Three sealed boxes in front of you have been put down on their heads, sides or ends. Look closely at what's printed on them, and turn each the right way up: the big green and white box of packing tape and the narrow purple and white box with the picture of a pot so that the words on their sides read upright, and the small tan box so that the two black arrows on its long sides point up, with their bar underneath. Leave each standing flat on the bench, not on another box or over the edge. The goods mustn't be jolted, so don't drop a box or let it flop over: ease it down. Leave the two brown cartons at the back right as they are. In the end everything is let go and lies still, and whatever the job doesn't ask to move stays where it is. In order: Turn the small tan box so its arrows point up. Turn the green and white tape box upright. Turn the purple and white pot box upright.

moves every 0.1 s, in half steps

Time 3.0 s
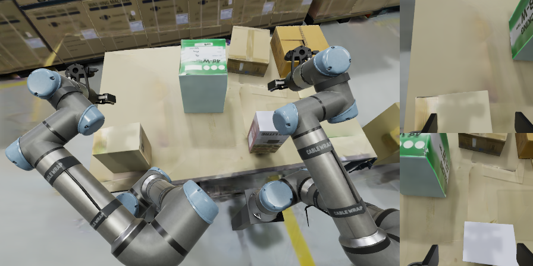C561 R579666392494588548600502509088 L398668378498588547600498508088

R487510498495490503500 L494510499495502484500
R476522499491480505500 L486522497493504469500
R437556497485468509500 L461554494489508448500
R401586496481458512500 L437582490488512435500
R368614492481456514500 L416606486489514429500
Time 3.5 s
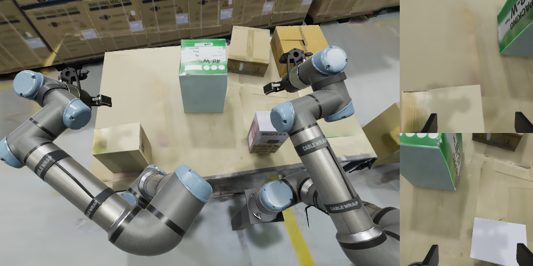C561 R572671392486590542598506520088 L395675378516589542598481505088

R348630490479456515500 L403618485494516429500
R336638489479458515500 L395624483497516431500
R330642488481460514500 L390624481499518434500
R326642485482460516500 L390624481502518438500
R325642486483462518500 L387624481504518441500
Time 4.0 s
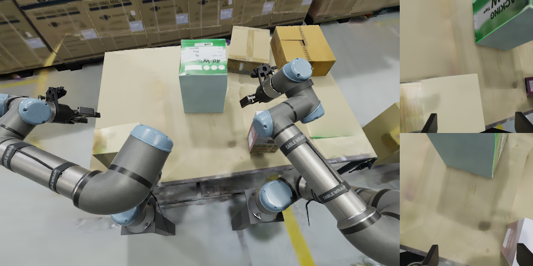C561 R548691391471592528590516540088 L379693375550579536585448498088

R323642485481462519500 L389624480503518444500
R322640483482464520500 L391624480504518446500
R322640483483464522500 L394622481505518447500
R322638483483464522500 L397622479506518449500
R324638482483462525500 L403624480507518451500
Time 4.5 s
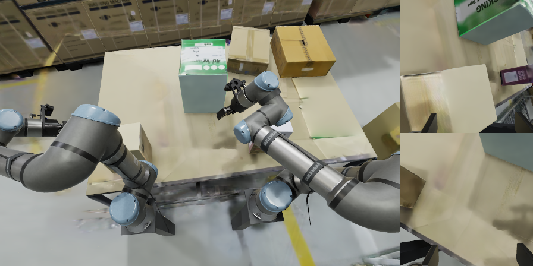C561 R521712389457590513579530554088 L363712372573561532566426489088

R324638482484462527500 L407624480508518453500
R323638480485462528500 L417626481508518455500
R325640479485462528500 L423628482506518456500
R325640479484462531500 L433630483505516459500
R326640481485460533500 L440632483505516459500
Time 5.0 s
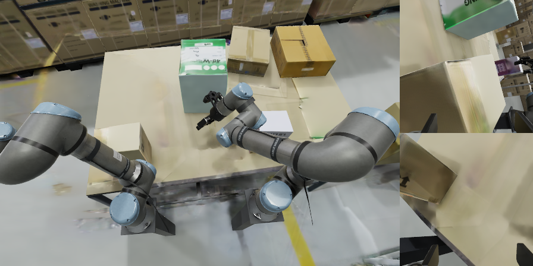C561 R495733387444583496562545565088 L351731370588541526546413481088

R326640481486460534500 L450634484505514462500
R326640481487460536500 L457636484506514464500
R324638482487460536500 L467638485505512466500
R325638479488460538500 L475638487503512467500
R323636480488460538500 L485638488503510470500
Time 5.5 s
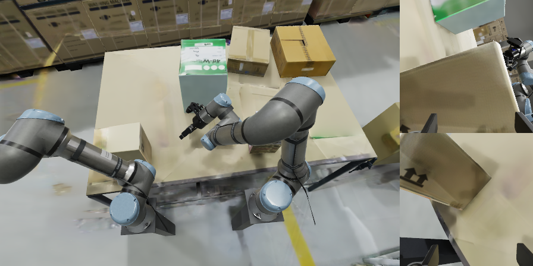C561 R468753385433570477538559571088 L345751368595523520527407476088

R322634478489460540500 L494638490503508470500
R319628478489458542500 L504634491501506471500
R315622475490456544500 L511630495501506471500
R327602475489458542500 L520608497502504473500
R339584475490460541500 L523590500501502476500
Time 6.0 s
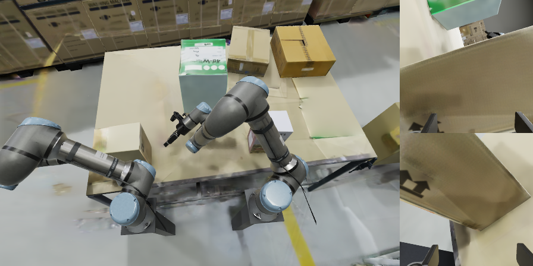C561 R441772382426553458508569572088 L345770366598508517512404475088

R370558477491466534500 L524562501502500480500
R397538482494472528500 L522540501501498483500
R432522486495482519500 L515522502501498490500
R459512490497488511500 L510512501500498493500
R478506495499494506500 L506506501
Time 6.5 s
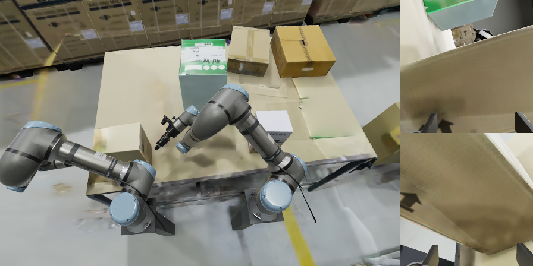C561 R426777379426541447489571570088 L348776367599500517505403474088

R489504497 L503504501
R494502499
hold
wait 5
R481496495 L521496503
R459494490 L544492506
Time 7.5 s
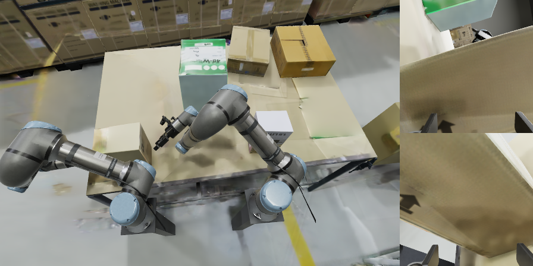C561 R425778379426541446488571570088 L349777367598499518504403475088

R443492488 L559490508
R435490486 L567488510
R443492488 L557490509
R455494492 L546492509
R471496495 L529494505
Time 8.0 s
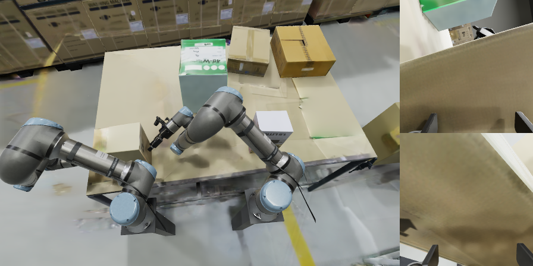C561 R417776377426541446488571570088 L358775368598499518504403475088

R483498496 L517496504
R492500498 L508498502
R496500500 L506498501
hold
hold
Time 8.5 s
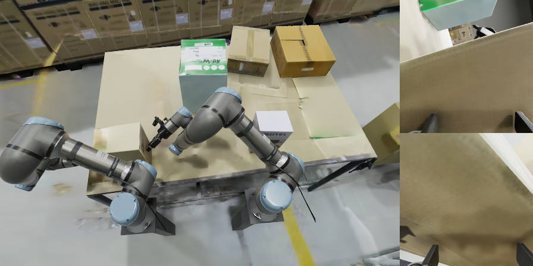C561 R415776377426541446488571570088 L359775368598499518504403475088

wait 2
R499500498
R497500499 L503500501
hold
R494500499 L506500501
R494500499 L506500501
R494500499 L506500501
R494500499 L506500501
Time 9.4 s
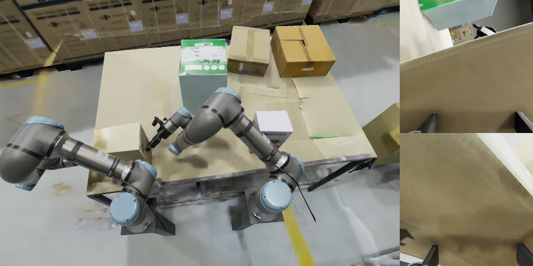C561 R414776377426541446488571570088 L360775368598500518504403474088

R496500498 L506500501
R496500498 L506500501
R496500498 L506500501
R496500498 L504500500
R496500498 L504500500
R496500498 L504500500
R496488498 L504490500
R496476498 L506478501
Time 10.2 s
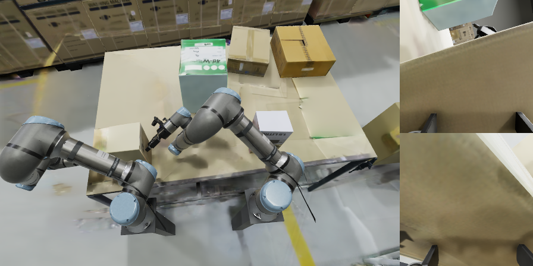C561 R414776377426541446488571570088 L361775368598500518505403474088

R496476498 L503480501
R496478498 L504482502
R496480498 L504488502
R496486498 L506492501
R498488497 L506496501
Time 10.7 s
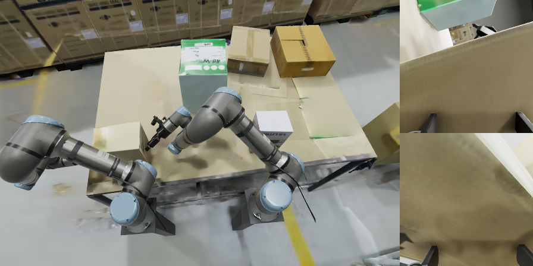C561 R414775377426541446489571570088 L361773368598500518505403474088

R498490497 L504496500
R498490497 L504498500
R498490497 L503498501
R496490498
R496490498
R496490498
R496490498
R500474500517500504500 L505482504515502502500
R500456504533500508500 L509464506531502504500
R504450507549498510500 L511456510546502507500
R505446509557498512500 L515454512557502509500
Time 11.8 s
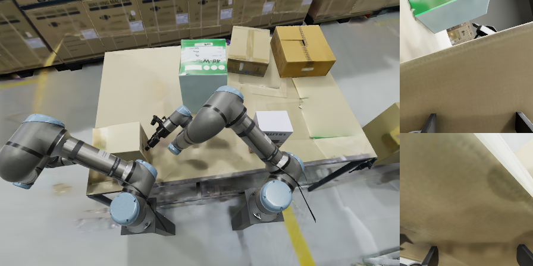C561 R414772378425545451488563577088 L361770369599501517507407464088

R506452510564498512500 L516460514562500509500
R506458510565498514500 L516466514565500509500
R506468510567498513500 L516474514566500508500
R506474510568498514500 L516482514567500510500
R506482510568498514500 L516490514567500510500
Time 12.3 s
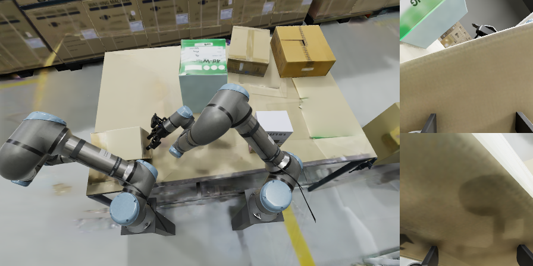C561 R415768380423555468485534593088 L363765371599501517512425435088

R506490510568498514500 L514498515567500510500
R506498510568498514500 L514508515567500510500
R506506510568498512500 L514514515566500511500
R506514510568498512500 L514526515565500509500
R506520510568498512500 L516534514565500509500
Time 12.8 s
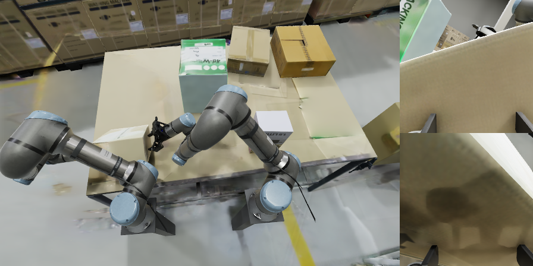C561 R417769383419558488484498599088 L364766373599501517516453413088

R506526510565498514500 L514540515562500509500
R507534507561498511500 L514544515562500509500
R505532504551496511500 L512540511551500506500
R506534501547496508500 L512540511546500507500
R506536501545496508500 L511542510544500506500
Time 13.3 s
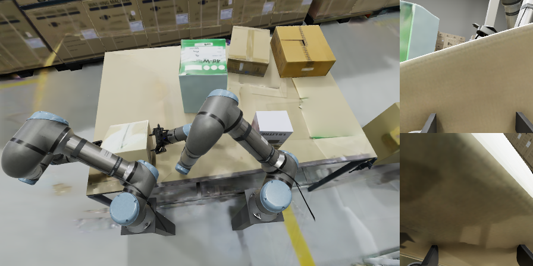C561 R418774385416555505485468593088 L366772374599501517517481403088

R506538501545498508500 L509544511544500506500
R503540501542498507500 L509546511541500505500
R503542501540498508500 L509546511539500506500
R503540501537498507500 L508544509535500504500
R502538499535498507500 L508542509533500503500
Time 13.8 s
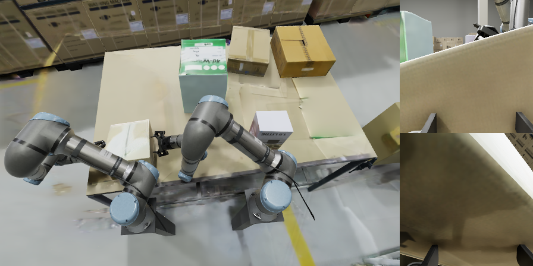C561 R419781386415549516486448584088 L367779375598501517517503402088

R499528498525498506500 L507532507525500503500
R499524498522498505500 L506528506523500502500
R499522498519498505500 L508526505520500502500
R499522498518498503500 L508526505517500501500
R499522498518498503500 L508526505517500501500
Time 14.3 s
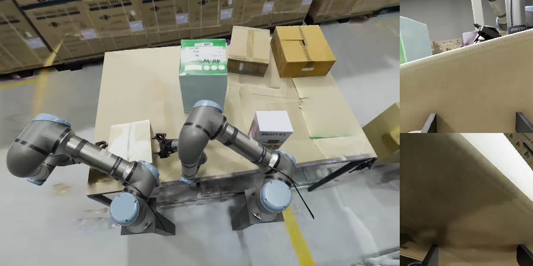C561 R420785387413545522487438578088 L367783376598501517517515403088

R497520499515498502500 L508524505514500500500
R496518498515498502500 L505522504514500500500
R496516498514498503500 L505520504513500502500
R495516496513498502500 L505518504512500500500
R497514495511498503500 L507518503510500501500
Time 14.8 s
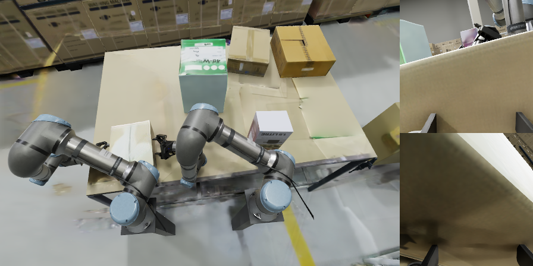C561 R420788387413542525488432573088 L368787377598501517517523404088

R497512495510498501500 L507516503509500499500
R497510495508498502500 L507514503506500499500
R497508495 L506512501
R497508495 L506512501
R496508493 L503510501
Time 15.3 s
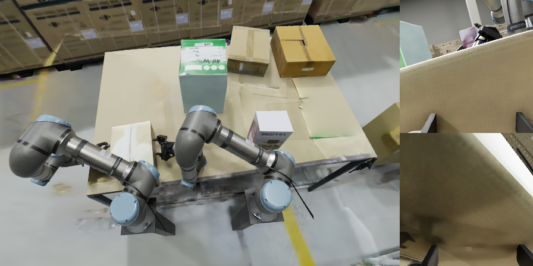C561 R420790388413541527489429570088 L368789377598500517517526405088

R496508493 L503510501
R497510495 L503510501
R497510495 L503510501
R497510495 L503510501
R497510495 L503510501
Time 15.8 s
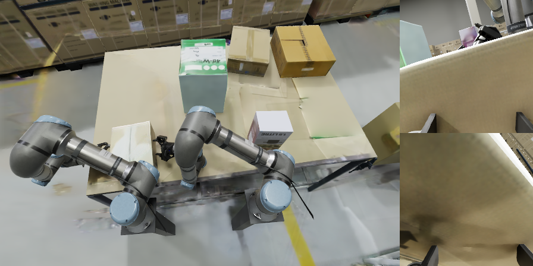C561 R420791387413540527489429570088 L368790377598500517517526405088

R497510495 L503508501
R497510495 L503508501
R497510495 L503508501
R498510497 L503510501
R498508497 L504508500
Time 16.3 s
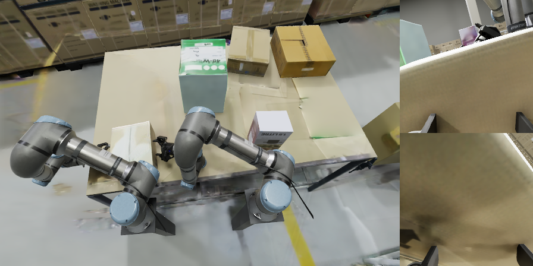C561 R420792387412540527489429570088 L368791377598500517517526405088

R498506497 L504506500
R498504497 L504504500
R496504498 L504504500
R498504497 L504504500
R498502497 L504504500
R498502497 L504504500
R498502497 L504504500
R498502497 L504502500
R498502497 L504502500
R498502497 L504502500
R498502497 L504502500
R508502497 L494502499
R516502499 L483502496
R540502504 L461502494
R564502508 L439502489
R592498519491502489500 L435502498504500507500
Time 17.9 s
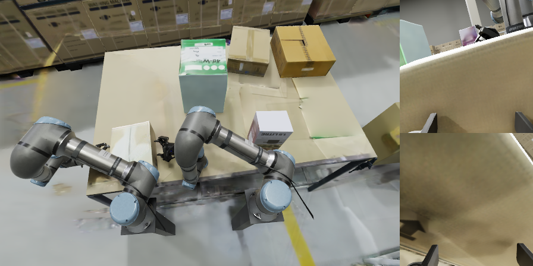C561 R423793387412541526488429570088 L364791377598500517517526405088

R614496524484506477500 L440500509510500513500
R645482537476510465500 L440496544517500520500
R670470547468512456500 L436490575520500525500
R690456556467514454500 L433482608522500529500
R702446561466514453500 L431478632523500530500
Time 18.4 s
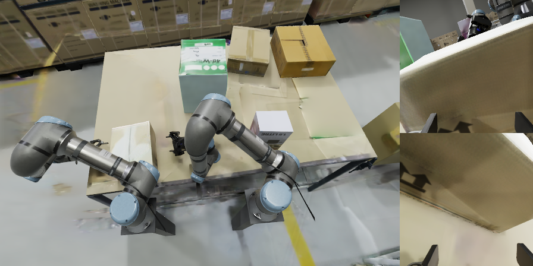C561 R445790394422558524480441578088 L355791384598509518514535407088

R708438562470514455500 L437474645524500527500
R709434561472512459500 L445472654523500526500
R710430563474512462500 L456472657522500524500
R710428563476510465500 L469474655521500522500
R709426564478510469500 L485476655518500522500
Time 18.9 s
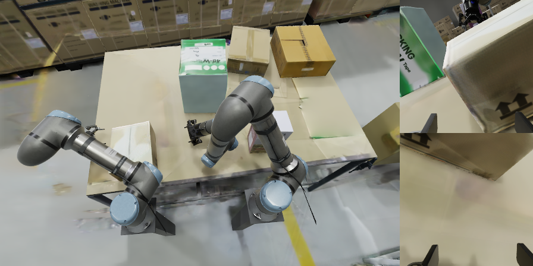C561 R475780404438576519475458587088 L347786407596520519508547412088

R709426564480510472500 L498476652517500520500
R706426567484508474500 L516476648517500520500
R706426570485508476500 L530476644516500518500
R704430576488506481500 L550476641518500517500
R700430583491506485500 L565474639517500516500
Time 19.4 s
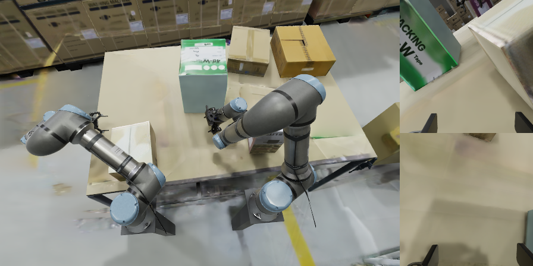C561 R506770415450585515474469591088 L349783429594528521503555417088

R696434593494506490500 L585470638517500516500
R692436602497506492500 L602470639516500514500
R683444617 L626468639515500512500
R676450629504504500500 L644468637514500510500
R657460640508502505500 L660468634512500509500
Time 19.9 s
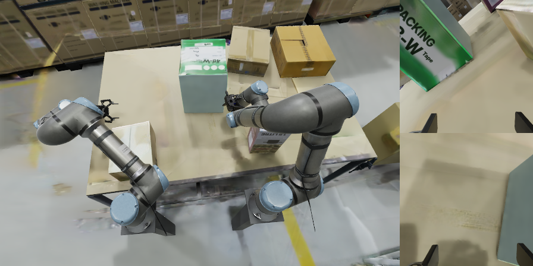C561 R533761431454587515475471592088 L365779449591533524498562421088

R639470649511502510500 L671466632512498509500
R616482657514500515500 L678466628511498507500
R597490664516500518500 L681466625510498505500
R574500668519498523500 L685464623508498502500
R555508673520498525500 L686464622507500500500
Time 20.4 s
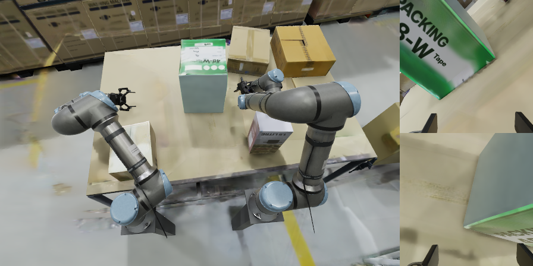C561 R550758455447582521478462590088 L392774469590535527497566425088

R534514677523498530500 L686464622507500500500
R519518679526498531500 L688464621506500499500
R501524676528498534500 L690464620506498499500
R487526673530496538500 L690466617505498497500
R473528662532496541500 L693470611504498495500
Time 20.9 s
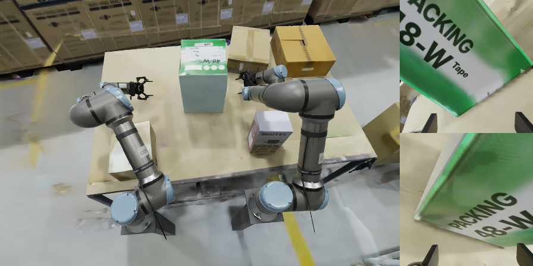C561 R551762485433567532486446583088 L423768489590533529497569428088

R463528652533496546500 L696472604504498495500
R460524621532496544500 L686478585504498495500
R459520594530496540500 L673484567504498495500
R469514559523496533500 L640490543
R477508535519496526500 L610494526
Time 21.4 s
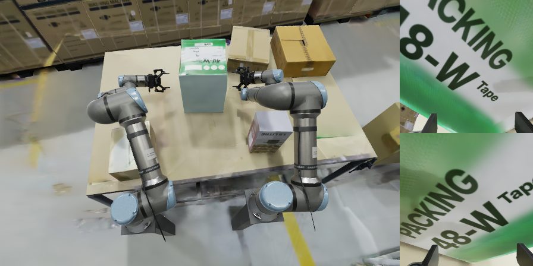C561 R546765500421547539496433574088 L446765500590531530499570429088

R486504518513498518500 L574498513
R493502507507498512500 L544502506
R498500504503500505500 L523504502
L512506500
L504506500
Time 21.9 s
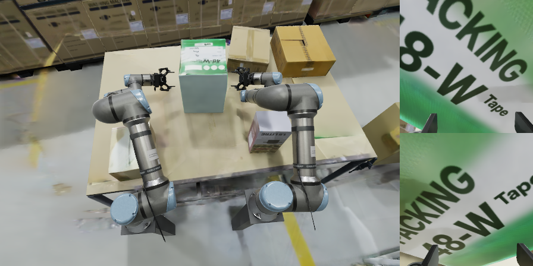C561 R544765502418541540500430571088 L453764501590530530500571429088

L502506499
L500506500
L500504500
hold
hold
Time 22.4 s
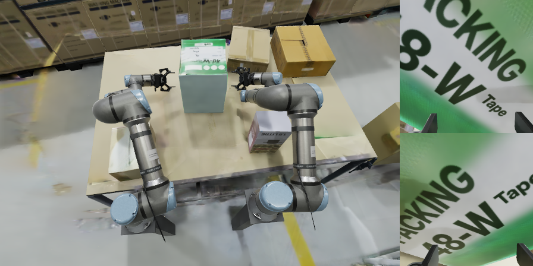C561 R544765502418541540500430571088 L454765501590530530500570429088

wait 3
R476500499 L522496501
R454498498 L545496500
R438498498 L560496503
R428496498 L571498501
R438496498 L561500500
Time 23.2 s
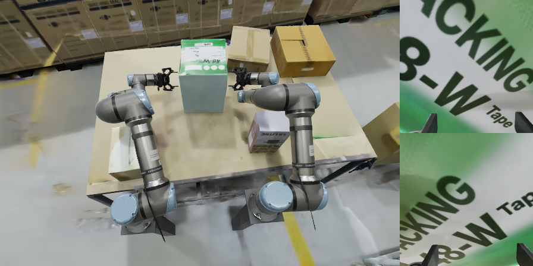C561 R538765502418541540500430571088 L460764501590530530500571429088

R450498498 L548500498
R467498499 L532502499
R478498499 L518502498
R487500498 L511504498
R493500500 L506504499
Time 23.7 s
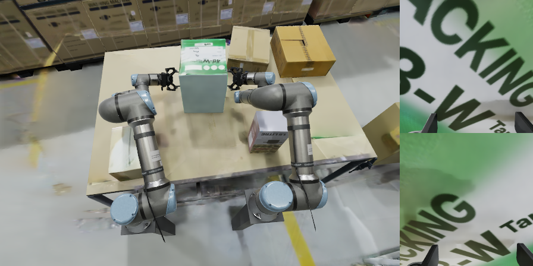C561 R534765502418541540500430571088 L464764502590530530500571429088

R494500499 L503504498
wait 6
R498500501 L501498502
L503498501
R496500500 L506498501
R496500500 L506498501
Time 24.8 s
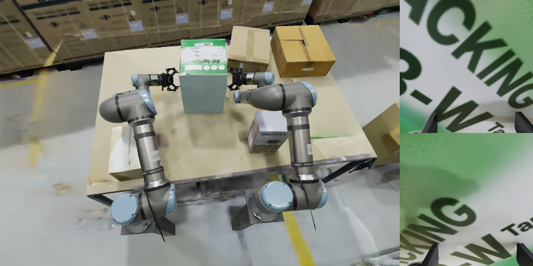C561 R533765501418541540500430571088 L465764501590530530500570429088

R494500501 L506498501
R494500501 L506498501
R494500501 L506498501
R494500501 L506498501
R493500500 L506498501
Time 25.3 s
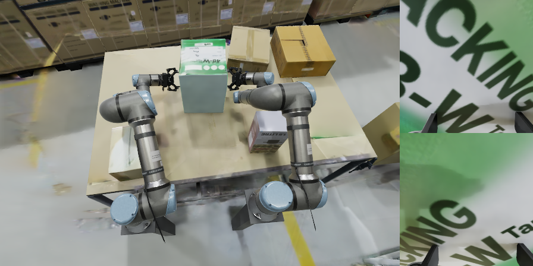C561 R532765502418541540500430571088 L466764501590530530500570429088

R493500500 L506498501
R493500500
R494500499 L504498502
R494500499 L506498501
R494500499 L506498501
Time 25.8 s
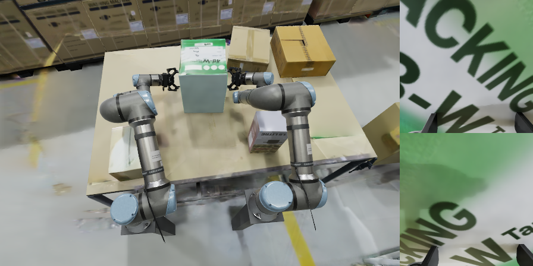C561 R532765502418541540500430571088 L466765501590531530500570429088

R494500499 L504498500
R494500499 L503498501
R494500499
R494500499
R497500499
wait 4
R494500499 L504498500
R494500499 L504498500
R494500499 L504498500
R494500499 L506498501
R494500499 L507498500
R494500499 L506498501
R493500500 L506498501
R493500500 L504498500
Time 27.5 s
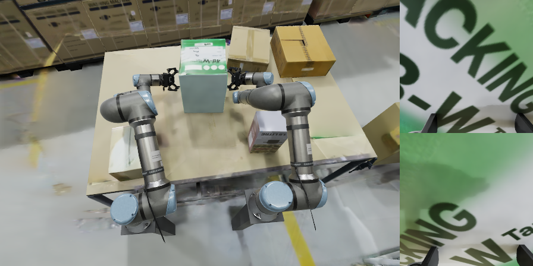C561 R531765502418541541500430571088 L467765501590531530500570429088

R492500498 L506498499
R492500498 L506498499
R492500498 L506498499
R492500498 L506498499
R493500497 L506498499
R493500497 L506498499
R493500497 L506498499
R493500497 L506498499
R493500497 L506498499
R492488498 L506488499
R489478497 L509476499
R488452491485498502500 L511450491485500498500
R488426484468498501500 L511424484468500498500
R485410476454498502500 L511410477454500498500
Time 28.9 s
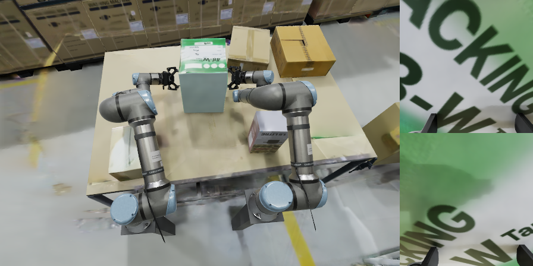C561 R531762501419544538500434575088 L467761501590532529501566425088

R485404472444496501500 L513406471442500498500
R484410467438496503500 L514412466438500498500
R483420466436496502500 L514420466435500498500
R483428466436496502500 L514430466435500498500
R484436467434496501500 L516438464434500496500
